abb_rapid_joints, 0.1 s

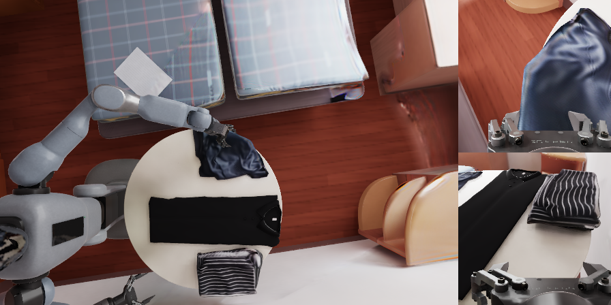R joints -118 71 69 136 25 -29 -30, 296 -322 124, 77 23 -59, 28 -96 -1, 103. L joints -22 -42 79 -59 -84 33 14, 689 341 26, 46 -21 -86, -43 -90 -1, 71. Camera 687 196 1389, -1 6 -100, 100 -3 -2
T_ROB_R: MoveAbsJ [-117.9,70.9,69.0,136.1,25.5,-29.5,-30.3], vmax, fine, tool0;
T_ROB_R: g_MoveTo 103.2;
T_ROB_L: MoveAbsJ [-21.9,-42.5,78.8,-59.3,-84.0,32.8,14.3], vmax, fine, tool0;
T_ROB_L: g_MoveTo 70.7;

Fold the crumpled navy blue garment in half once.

T_ROB_L: MoveAbsJ [-23.8,-43.6,84.5,-58.7,-87.6,30.4,14.2], vmax, fine, tool0;
T_ROB_L: g_MoveTo 70.2;
